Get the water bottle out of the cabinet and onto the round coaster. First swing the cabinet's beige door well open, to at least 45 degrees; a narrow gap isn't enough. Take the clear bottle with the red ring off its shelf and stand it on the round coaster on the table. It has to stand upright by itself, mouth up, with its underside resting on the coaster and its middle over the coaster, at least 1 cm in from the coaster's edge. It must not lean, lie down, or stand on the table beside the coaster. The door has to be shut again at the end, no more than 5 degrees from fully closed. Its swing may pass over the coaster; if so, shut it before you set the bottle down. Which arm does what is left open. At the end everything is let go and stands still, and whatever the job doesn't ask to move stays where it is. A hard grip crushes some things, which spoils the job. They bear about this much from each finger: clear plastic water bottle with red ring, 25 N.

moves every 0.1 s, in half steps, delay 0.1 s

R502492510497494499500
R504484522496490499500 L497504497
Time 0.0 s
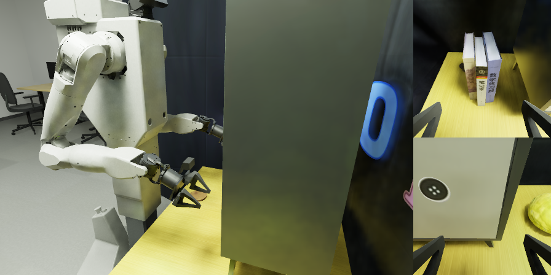C520 R497618425587539469466501406089e350603485 L542615543588536469467500406089e390604590

R507464544494480496494 L497504497
R511448566497470492494 L497502499
R512438574498466490492
R511438572498466490495
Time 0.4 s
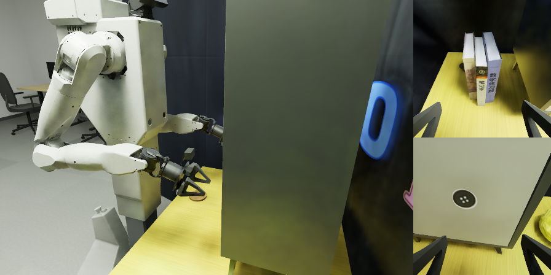C520 R499611434592535482481499402082e347602480 L542615543588536469467500406089e390604590

R513436576500466489493
R513434576500466489495
R517434577500470489493
R523430575500474489495
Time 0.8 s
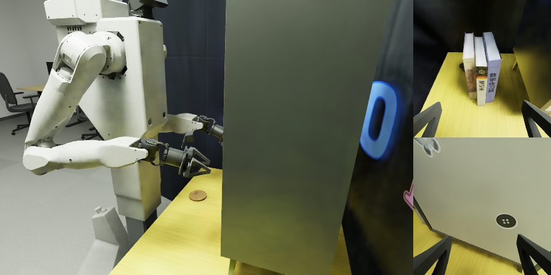C520 R502599450596529504505499400073e345602471 L542615543588536469467500406089e390604590

R532428576501482491493
R537424574502488493495
R542420574501494491493
R543418572501496491495
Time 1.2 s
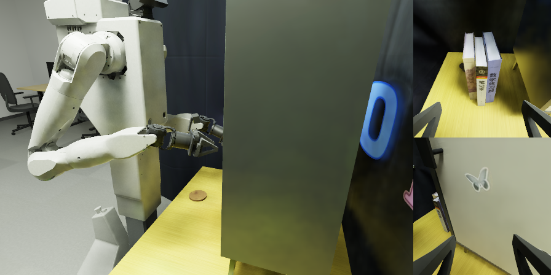C520 R508586465595524517518499402063e353605467 L542615543588536469467500406089e390604590

R544418574504498492492
R547416570503498490495
R544418569503498490493
R541424566504498492500
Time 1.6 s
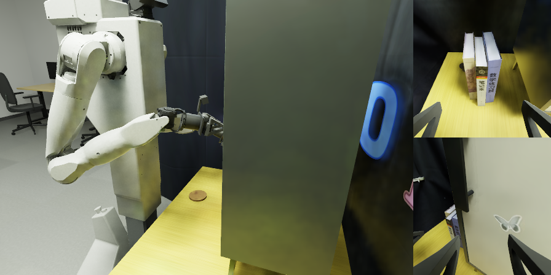C520 R516571480596520520520499402053e367610471 L542615543588536469467500406089e390604590

R530442547504498492500
R516468520e533506497 Le500500500
R510482511
R506492511
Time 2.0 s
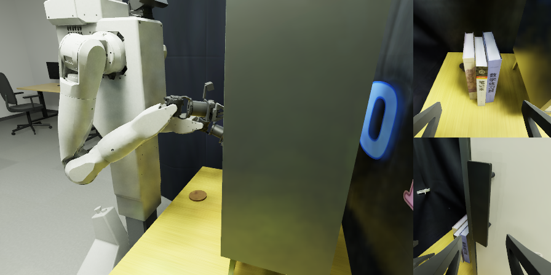C520 R521561488597515521521499402050e378612474 L542615543588536469467500406089e390604590

R503492509
R501496502
hold
hold
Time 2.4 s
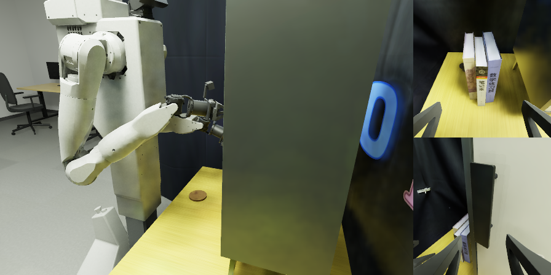C520 R522561489596516521522499402050e379613473 L542615543588536469467500406089e390604590

Re502500489 Le500500500
R508500504
R516500509
R536504510
R529504509e531504487 Le503500508
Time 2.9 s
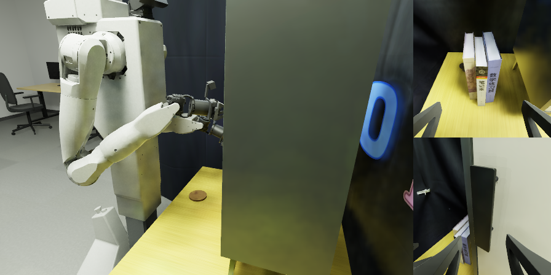C520 R524561490596516521521500402050e381613473 L542615543588536469467500406089e390604590

R536502510
R540502511
R546508509
R534504507
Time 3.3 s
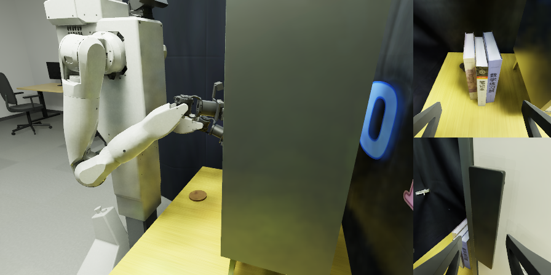C520 R531562492596516521522500402050e388614472 L542615543588536469467500406089e390604590

R521500505
R510498503500500500469 Le505500513
R504500501500500500469 Le505500513
R503500501500500500483
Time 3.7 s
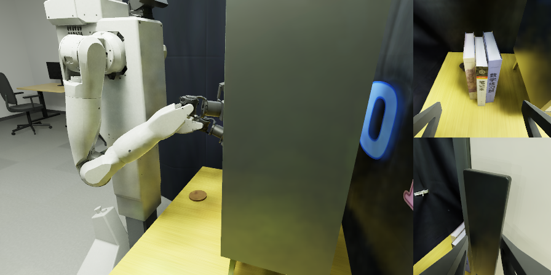C520 R535562493596516522522500402031e392614473 L542615543588536469467499406089e390604591

R502500499500500500493
R502500499500500500492
R500500500500500500492
R482500504500494500490
R463500509500488500490
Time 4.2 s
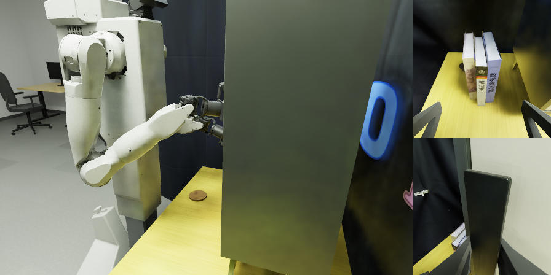C520 R535562493596516522522500402027e391614472 L542615543588536469467500406089e390604592

R440502511500480500490 L495490491500504500500
R422500513500474500490 L487480481501508497500
R421500512500474500490 L485474476501510496500
R422500507500474500490 L477464466499516496500
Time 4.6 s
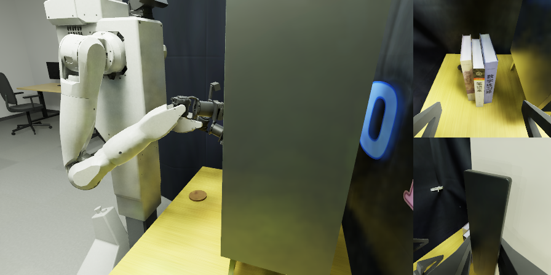C520 R524562495593516534535500406027e384613464 L540612541588535467464500407089e390604594

R423500505500476500490 L472454457499520496500
R422500503500476500490 L468446452498522494500
R451502501500486500490e456482444 L481468471499512496500
R449502499500484500490e457476439 L480470473499512498500
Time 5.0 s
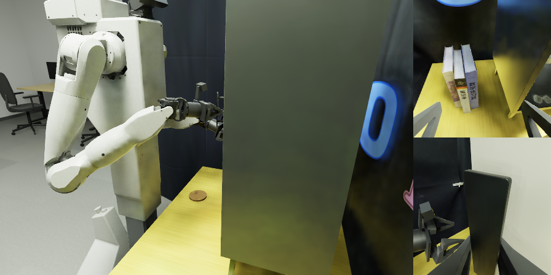C520 R511562496586516549550500413027e372610453 L535603533584531456453500412089e390603598

R437502495498480501490 L474462463499516498500
R421500493498474501490 L467448450499522496500
R449502495498484501490 L481464471499514496500
R450502492500486500490 L485468471499512496500
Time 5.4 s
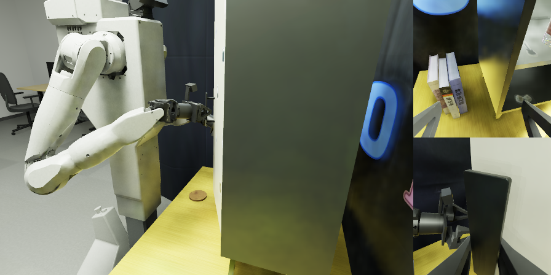C520 R500562495578516560561500421027e363604441 L530596526579530447444500417089e392602601

R438502488500480500490 L482458457499516496500
R424500483500476500490 L478444444496522495500
R450502491498486501490 L491458469498514494500
R454502489498486501490 L494464470499512496500
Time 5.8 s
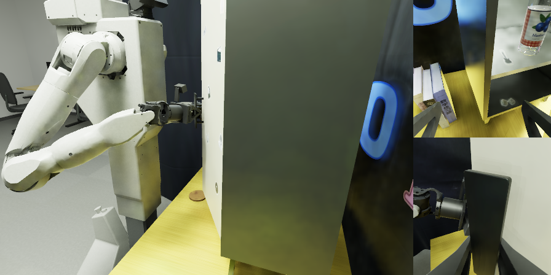C520 R489562492569515570571500430027e353597433 L526588518573527438435500424089e396603604

R443500483498480501490 L490458455499518496500
R427500475498476501490 L486448443497522497500
R452502485498486501490 L496456465496514495500
R456502484500486500490 L497458467496512495500
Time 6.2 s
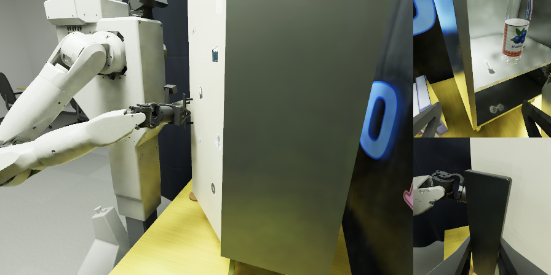C520 R478562488560516579580499440027e345589425 L525581510567525430428500431089e403605604

R445500477501480502490 L488458455497518497500
R439500471500478500490 L485452448497520497500
R456502484500484500490 L497456467498512494500
R465500487500488500490 L499474479499508498500
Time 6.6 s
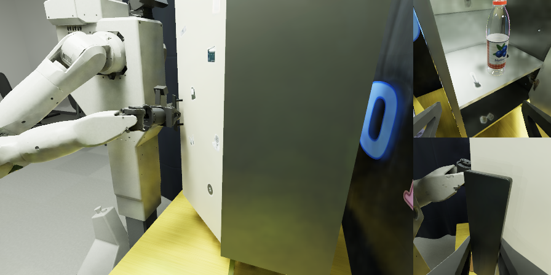C520 R469562483549516585587499450028e339582420 L523573502560522423421501439089e411608603

R467498484500488500490 L496486484498506501500
R469500484500488500490 L495488485498506501500
R474500488500490500490 L495488487e522500509
R478500491500492500490 L497490491499504498500e523500511
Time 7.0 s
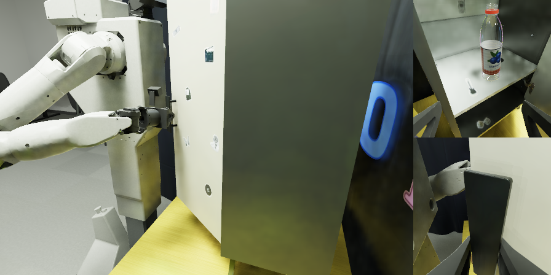C520 R464562479543516589590499456028e335577418 L522571499557522421419500442089e415609602

R483500493500494500490 L498492494
R483500495500494500490 L500492494499504498500
R483500495500492500490 L500492494
R483500493500492500490 L499492492
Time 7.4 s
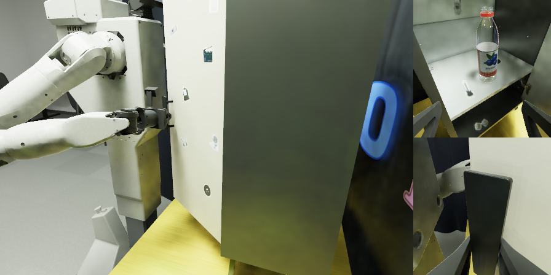C520 R461562477540516590591499460028e334575417 L522570498555521419418500443089e417609603

R483500495500494500490e494498506 L498494494
R487500498e495502508 L499496496e513500506
R492500503 L499496498e513500508
R493498505 L499496498
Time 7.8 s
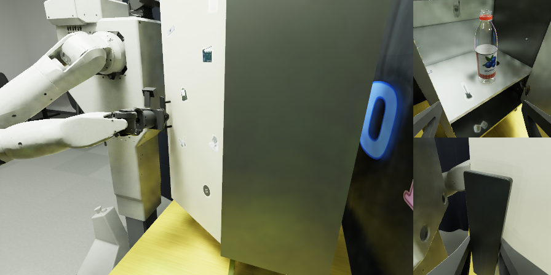C520 R460562476538516591593499462028e333574417 L521569497555520419417500444089e418609603

R495498504
R493498505
R493498505
R495498504
R495498504
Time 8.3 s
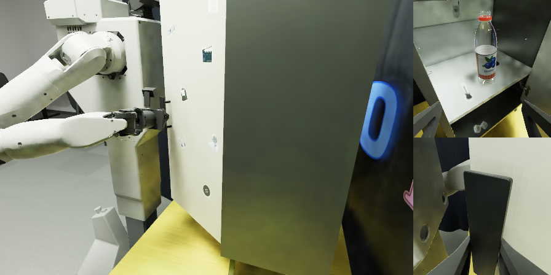C520 R459562476538516591592499462028e333574417 L521568497555520419417500444089e420609604

R495498504
R495498504
R495498504
R495498504
R497498503
R497498503
R497498503
R497498503
R497498503
R496498501 L505504485
L509506473500502500500
R497500503 L522508454
R497500503 L529510440500502500500
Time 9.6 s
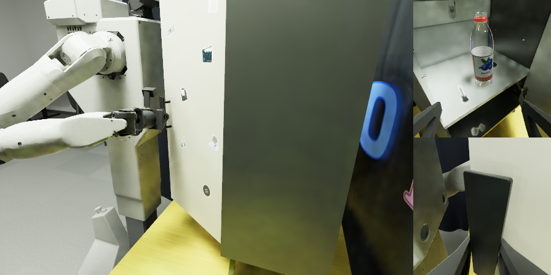C520 R459562476538516591592499462028e333574417 L522569493554520418416500445089e422610602

L526506444e548512461
L532504446499502498500e550510461
L535508443
L538510440
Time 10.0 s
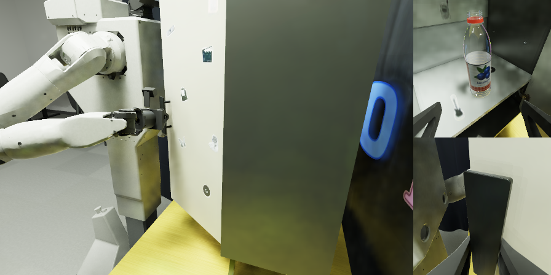C520 R459562476538516591592499462028e333574417 L527571482552521417415500447089e431612594

L533502445498502501500
L529502457
L526502467
L520504472
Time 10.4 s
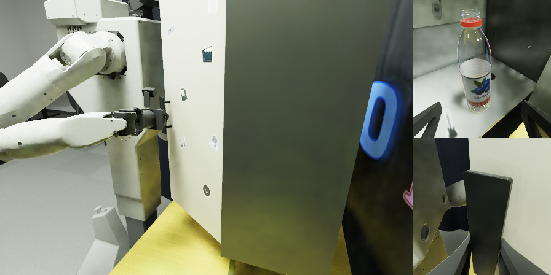C520 R459562476538516591592499462028e333574417 L533572472551520417415500448089e438613585

L515504477e524500489
L512502481e521498493
L510500486
L513502489
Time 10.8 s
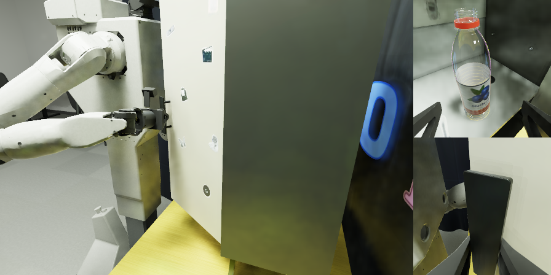C520 R459562476538516591592499462028e333574417 L535573468551521417415500448089e442613583

L510502488
L510502486
L508500487
L505500492
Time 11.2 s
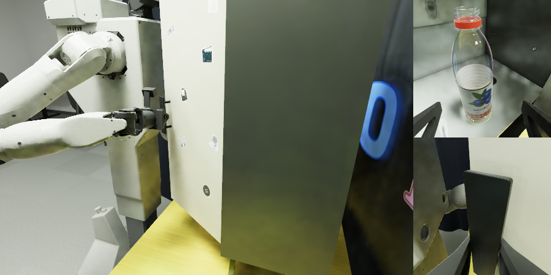C520 R459562476538516591592499462028e333574417 L537573466551521417415500448089e444613581

L503500497
hold
hold
hold
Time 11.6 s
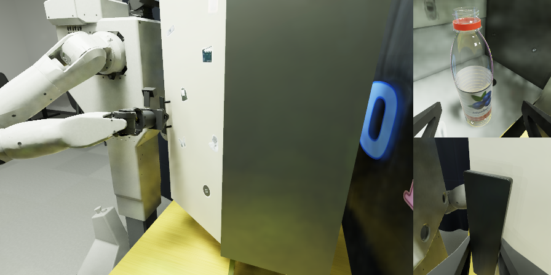C520 R459562476538517591592499462028e333574417 L537573465551521417415500448089e444613580

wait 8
L510504492
L520510484
L532518471500496500500
L534518464500494500500
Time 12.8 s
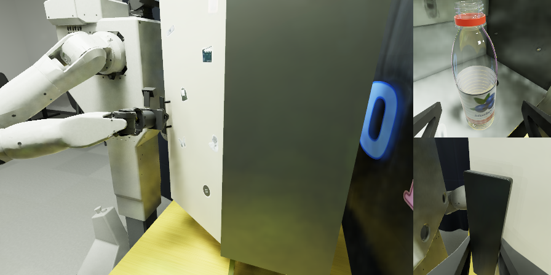C520 R459562476538517591592499462028e333574417 L540575463552521417415500447089e445613579

L528516466500494500500
L521506469500498500495
L521502475500498500495
L518500479499500498494
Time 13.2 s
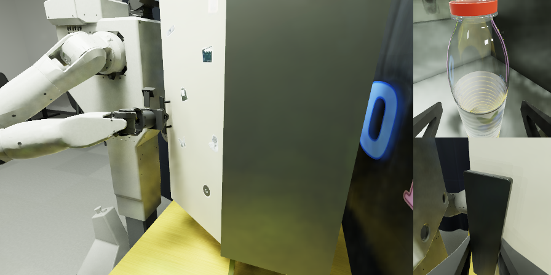C520 R459562476538517591592499462028e333574417 L546578457555521419417500444086e448613572

L513500483
L507502485
L507502489
L506500487
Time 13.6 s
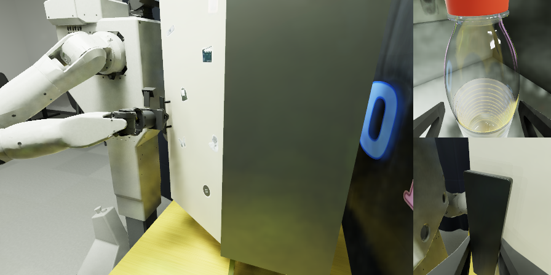C520 R459562476538517591592499462028e333574417 L548579454555521419417501444082e450612570

L506500487
L508500487
L505498490
L501496496500500500495
